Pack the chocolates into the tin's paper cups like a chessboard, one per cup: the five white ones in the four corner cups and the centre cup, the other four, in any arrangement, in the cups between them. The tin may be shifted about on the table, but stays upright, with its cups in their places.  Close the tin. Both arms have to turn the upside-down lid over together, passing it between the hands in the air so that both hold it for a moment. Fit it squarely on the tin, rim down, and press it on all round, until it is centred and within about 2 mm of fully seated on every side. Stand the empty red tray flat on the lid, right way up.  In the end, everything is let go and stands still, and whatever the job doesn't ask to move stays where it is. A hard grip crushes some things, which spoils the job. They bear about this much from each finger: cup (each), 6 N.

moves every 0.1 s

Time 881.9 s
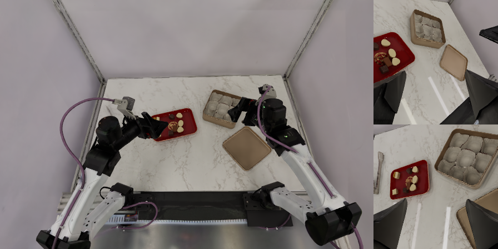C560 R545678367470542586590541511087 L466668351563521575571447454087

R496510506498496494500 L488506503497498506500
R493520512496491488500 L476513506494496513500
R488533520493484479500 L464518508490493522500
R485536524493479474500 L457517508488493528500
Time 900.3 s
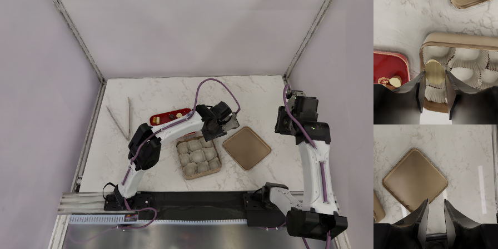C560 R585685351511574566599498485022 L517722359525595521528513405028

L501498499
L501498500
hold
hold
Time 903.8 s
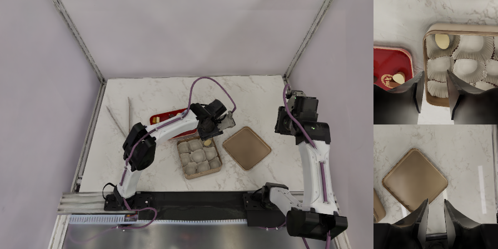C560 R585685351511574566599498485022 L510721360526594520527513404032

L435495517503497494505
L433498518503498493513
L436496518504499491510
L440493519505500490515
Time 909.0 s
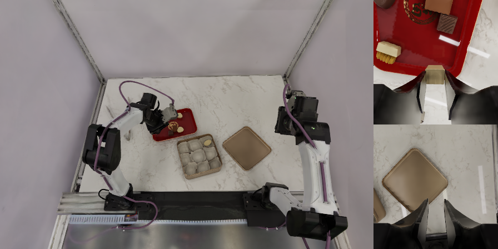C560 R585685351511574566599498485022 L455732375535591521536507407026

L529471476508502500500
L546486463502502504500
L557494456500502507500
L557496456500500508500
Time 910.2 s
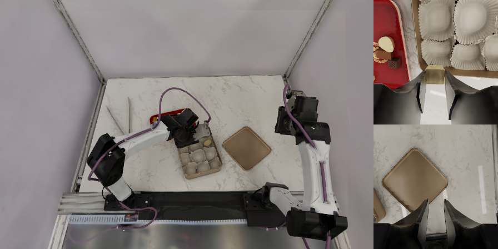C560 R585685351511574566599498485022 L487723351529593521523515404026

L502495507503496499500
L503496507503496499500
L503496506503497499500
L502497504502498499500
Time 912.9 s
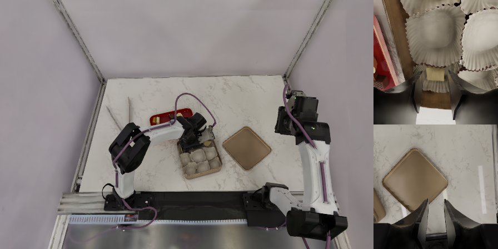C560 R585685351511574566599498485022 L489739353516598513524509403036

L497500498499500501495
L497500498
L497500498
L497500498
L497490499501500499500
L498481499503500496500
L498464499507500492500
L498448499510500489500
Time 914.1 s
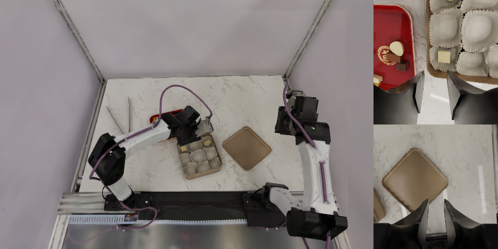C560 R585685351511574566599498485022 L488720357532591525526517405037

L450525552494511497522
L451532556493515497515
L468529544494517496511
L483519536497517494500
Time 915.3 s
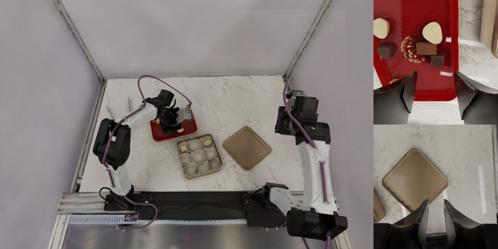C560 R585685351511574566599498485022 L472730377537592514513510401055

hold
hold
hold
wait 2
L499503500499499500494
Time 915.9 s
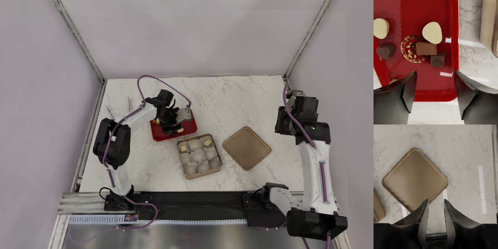C560 R585685351511574566599498485022 L471730377538591513513509401054

L499506500498499501494
L499515501496497501490
L499521501495496502494
L500524502494495502500
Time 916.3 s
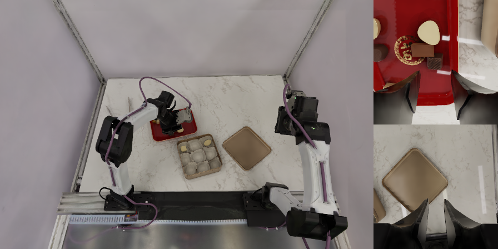C560 R585685351511574566599498485022 L471735376536593509513504401045

L501524503495495502500
L502518505496495501500
L502514507498495501500
L502506508500496500500
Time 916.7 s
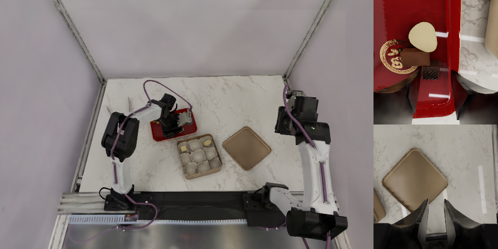C560 R585685351511574566599498485022 L470742375533594503515498401045

L502501507501497500500
L502498506502497499500
L502497506502497499500
L501497505502497500494
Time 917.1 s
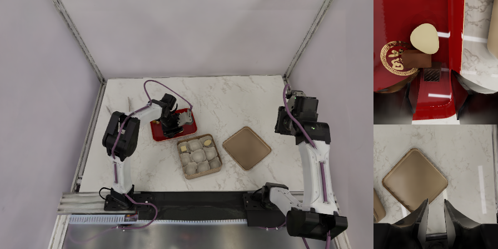C560 R585685351511574566599498485022 L471743376533594503515498401045

L501498505502497500494
L501498505502497500488
L501498505502498500488
L500498504502499500488
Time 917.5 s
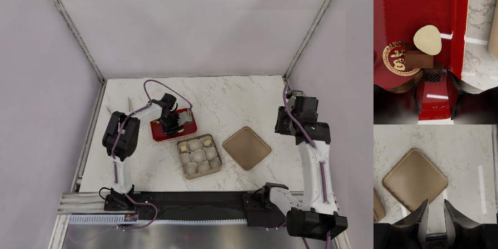C560 R585685351511574566599498485022 L471743377534594504517498402030

L500498503501500500488
L499499501501500501488
L499499500500500501488
L498500499500500501488
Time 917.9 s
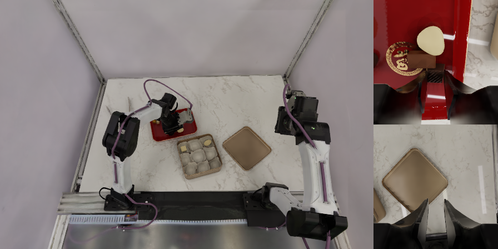C560 R585685351511574566599498485022 L471742377534594506518499402024

L499500499500500500494
L499500499500500500494
L500490499502500499494
L500480500505500498504
L500465499509500496500
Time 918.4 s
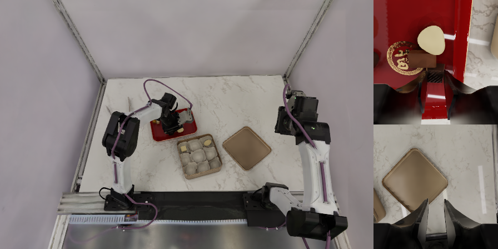C560 R585685351511574566599498485022 L471741378534594507518501402024

L500450498512500494500
L511448488511500495500
L523455479507500497500
L543472462500499501500
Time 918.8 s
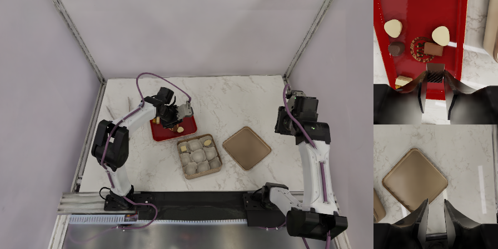C560 R585685351511574566599498485022 L475725378539590520519513403024

L560485449494499504500
L569491445492497505500
L571493448493494505500
L565501453493492506500
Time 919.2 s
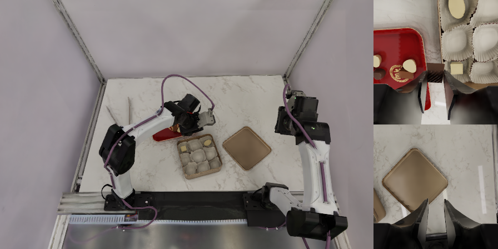C560 R585685351511574566599498485022 L495720364539591516515511402024

L559509453491491508500
L552510456492492508500
L547506460494492507500
L533504469496493505500
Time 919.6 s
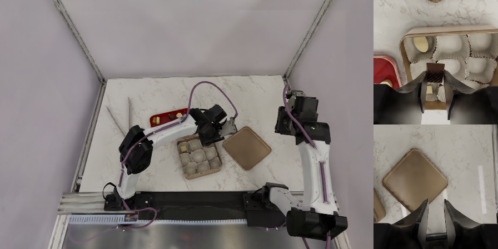C560 R585685351511574566599498485022 L517721350534593512519505402024

L522503477497494505500
L508504486497496504500
L501505493498497504500
L497506495499498503500
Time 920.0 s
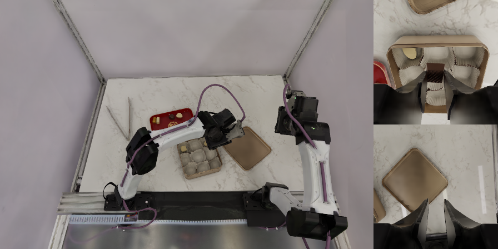C560 R585685351511574566599498485022 L522721346532594511522504403024

L497505495499499503500
L498505496
L498505496
L498505497
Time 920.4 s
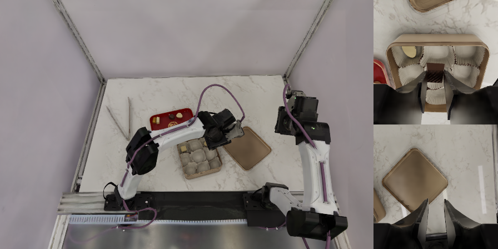C560 R585685351511574566599498485022 L521721346531594511523504403024

L499504497
L499503498
L500502498
hold
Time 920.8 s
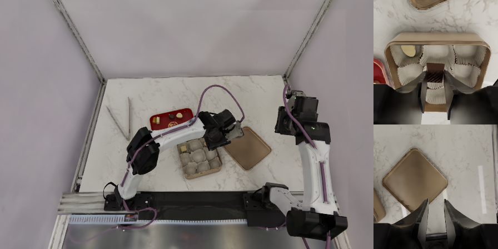C560 R585685351511574566599498485022 L520722346529595511524504403024

hold
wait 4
L500505500499500501500
L500509500499500502500
L500522500497499505500
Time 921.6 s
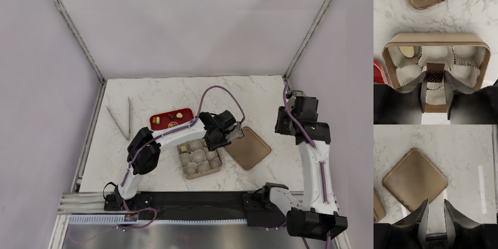C560 R585685351511574566599498485022 L521724345528595510523503403024

L501531501496499506500
L501537501496499507500
L502538502496498507500
L504528503497499505500
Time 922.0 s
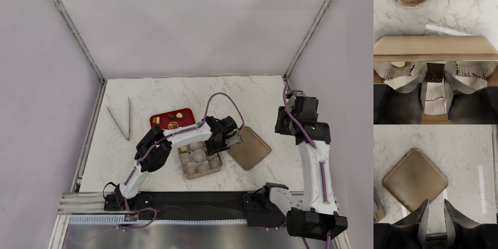C560 R585685351511574566599498485022 L519735344519598505524500403024

L506520504498499503500
L506508504
L504500503
L503495503501499498514
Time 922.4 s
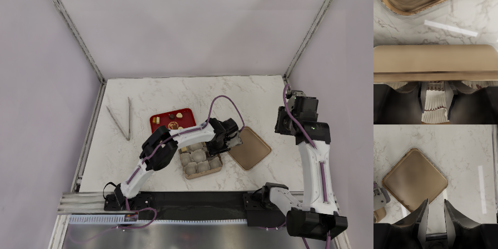C560 R585685351511574566599498485022 L520741345515599503524499403024

L503495502501500498505
L503495503
L503495503
L503495503
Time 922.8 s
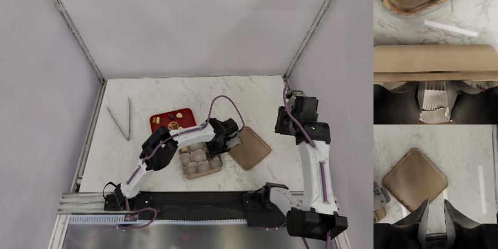C560 R585685351511574566599498485022 L520741345515599503525499403029

L503495502
L503495502
L504486503502500497500
L504477503503500495500
L503460503505500491500
L501444501507500488500
L497435503508500486500
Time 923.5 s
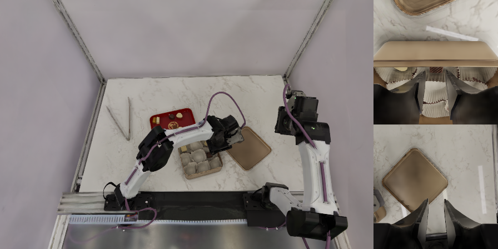C560 R585685351511574566599498485022 L522732346523597507525501403029

L492438503508500487500
L473467518505500492504
L455496533503501496500
L437517550501502499517
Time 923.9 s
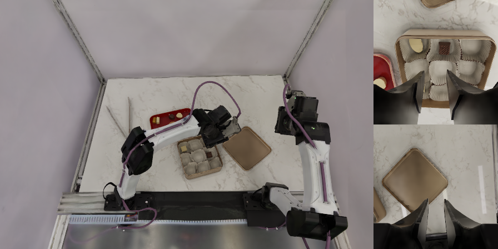C560 R585685351511574566599498485022 L518718348533593513525505403032

L431523559501503499515
L438516558503506496521
L446510553505509494511
L455509545505510493509
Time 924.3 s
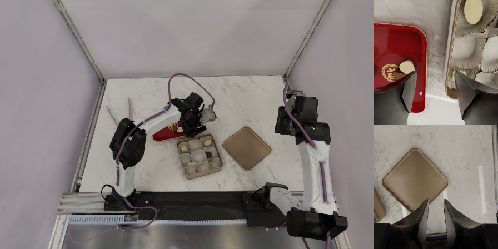C560 R585685351511574566599498485022 L496726368530594514530505405056

L459512540504510493500
L470512529503509495500
L479512519502509496500
L491512507500508497500
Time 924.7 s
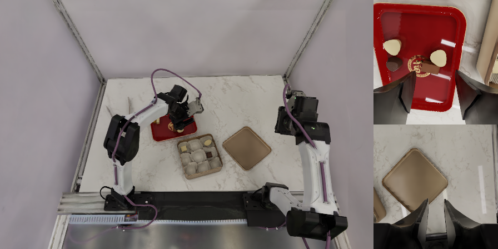C560 R585685351511574566599498485022 L483727382535592518527509404057

L497513499499507498500
L500513494497506499500
L498514494497504499500
L498513494497503499500
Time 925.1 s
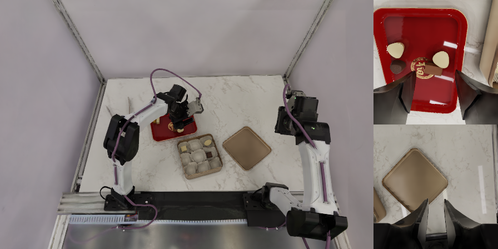C560 R585685351511574566599498485022 L484727382537591518524510403057

L497514494496503500500
L497512495497502500500
L498508497
L498506498
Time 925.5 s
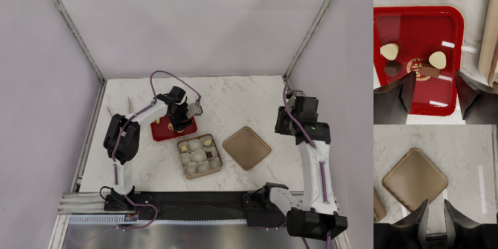C560 R585685351511574566599498485022 L483730381538591515522507403057

L500503499
hold
hold
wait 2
L500502500499499500494
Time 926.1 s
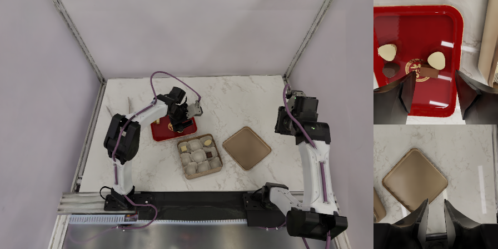C560 R585685351511574566599498485022 L483731381538591515521507403057

L500505500499499501494
L500513500497497502488
L500519501495496502491
L500524501495495503494
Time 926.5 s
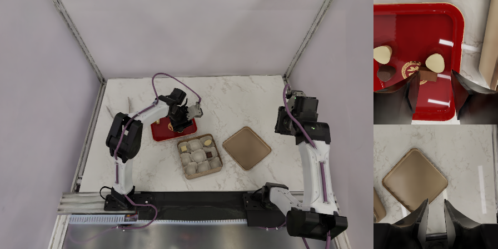C560 R585685351511574566599498485022 L483734380537592512521505402045

L501524502495494503500
L502516503497495502500
L502511505498495501500
L502502506500496501500
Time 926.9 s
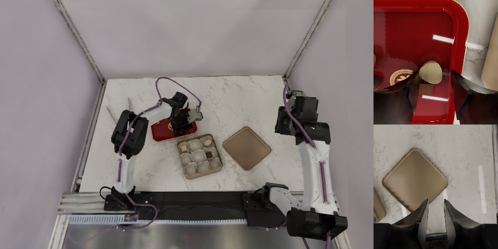C560 R585685351511574566599498485022 L482743379533594507524499403045

L503497506501497500500
L503494507502497500500
L503492507502497500500
L503492507502497500494
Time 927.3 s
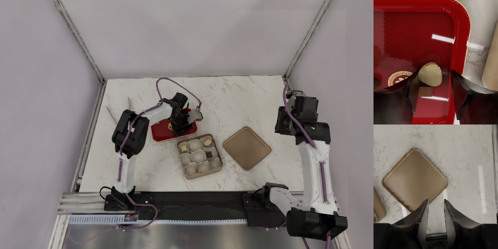C560 R585685351511574566599498485022 L482744379533594506524498403044

L503492507502497500494
L502493506502498500488
L500497502501498501488
L499499500500499501488
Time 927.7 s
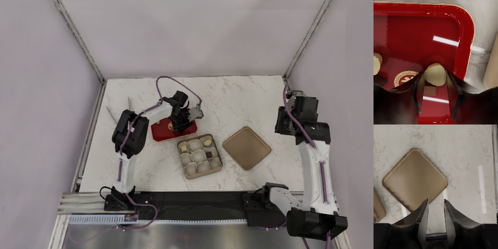C560 R585685351511574566599498485022 L483742381534594509526500403031

L499500499500500501488
L499500499500500501488
L499500499500500501494
L499500499500500501494
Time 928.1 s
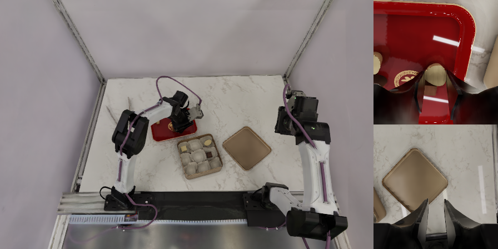C560 R585685351511574566599498485022 L483742381533594509527500404030

L500490499502501499494
L500481500504501498504
L500463500507501496500
L499445500511501494500
L503435486512501492500
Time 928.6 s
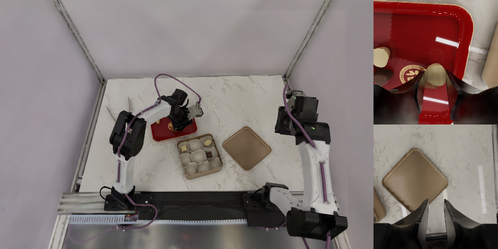C560 R585685351511574566599498485022 L483735382535592514527504404030

L505435471510501492500
L509456444503502496500
L516476424497503499500
L519496410491503501500
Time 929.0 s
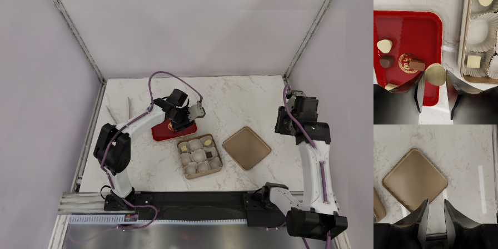C560 R585685351511574566599498485022 L486720372541589521526511404030

L517505406489502502500
L514505412490500501500
L512504417491499501500
L511502426493498500500
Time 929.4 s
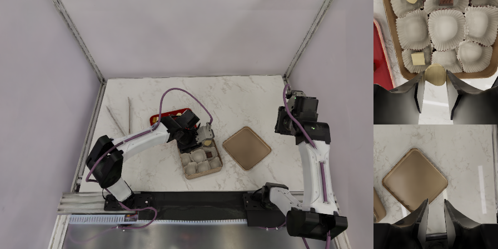C560 R585685351511574566599498485022 L494721341539592509519501402030

L510502433494497500500
L505502449495496501500
L502502463497496501500
L498502480498496500500
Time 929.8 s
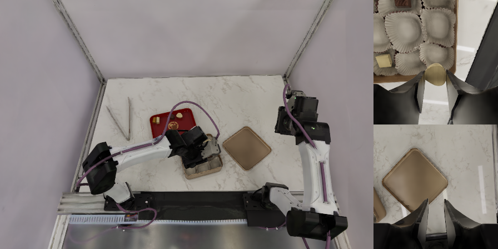C560 R585685351511574566599498485022 L497721326538592505519498402030

L495503489499496500500
L494502495
L495501495
L496500495
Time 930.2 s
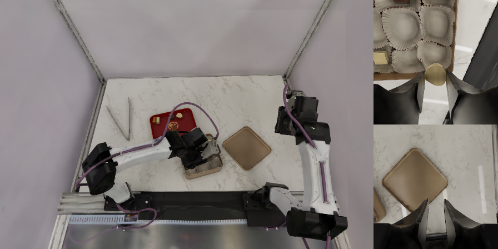C560 R585685351511574566599498485022 L496721325537593506523497403030

L496501495
L498500496
L500500498
hold
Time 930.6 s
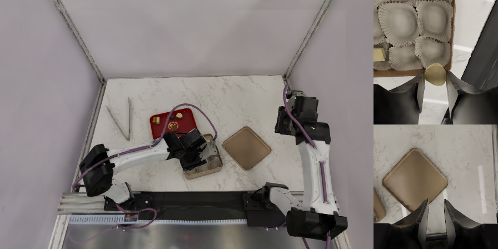C560 R585685351511574566599498485022 L495722324537593506523497403030

L502500500
L502499501
hold
hold
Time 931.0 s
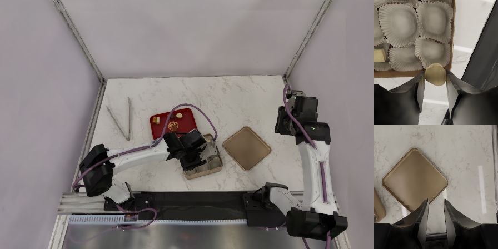C560 R585685351511574566599498485022 L495722324538592506523497403030

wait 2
L501504500499501501500
L501509500498501503500
L501521500496501507500
L502533500494501511500
L502543500492501514500
L504543501492502514500
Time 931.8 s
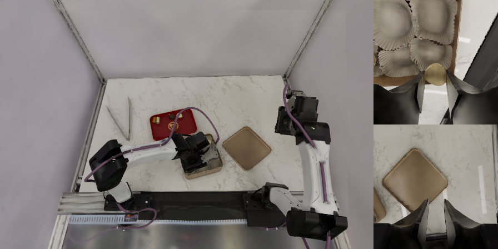C560 R585685351511574566599498485022 L494732323527596500523494403030

L506531503494502510500
L509522504496502507500
L508511503497502503500
L507505503
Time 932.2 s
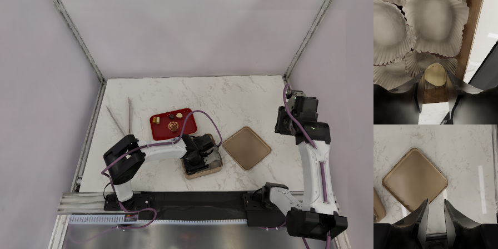C560 R585685351511574566599498485022 L495739323519598496524492403030

L505501502499502501514
L505500502
L505500502
L504501501499502501491
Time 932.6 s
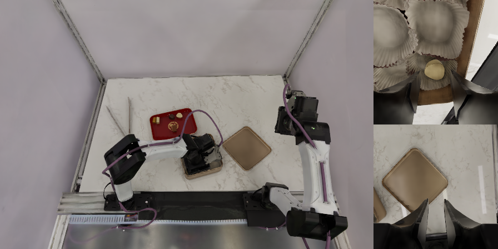C560 R585685351511574566599498485022 L495738324520598497524492403043

L501502500499502501494
L498502498498501502492
L498501498
L498500498
